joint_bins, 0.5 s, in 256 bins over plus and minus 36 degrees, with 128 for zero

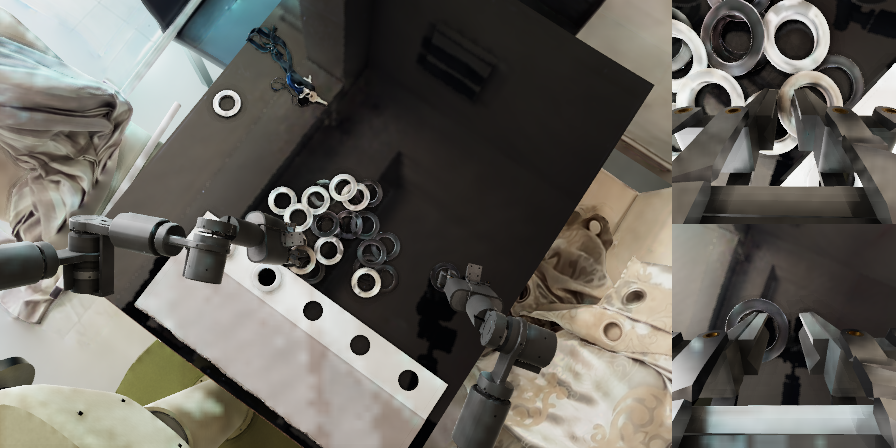R joints -42 71 65 -67 35 87 -7, 611 -305 27, 31 13 -94, 37 -93 0, 28. L joints -121 -104 151 -85 -16 92 -18, 462 23 28, 23 -26 -94, -75 -66 0, 14. Camera 365 -145 1202, 16 11 -98, 58 -82 0

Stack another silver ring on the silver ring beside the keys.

129 128 128 127 128 131 129 100 127 127 127 126 127 131 128 34
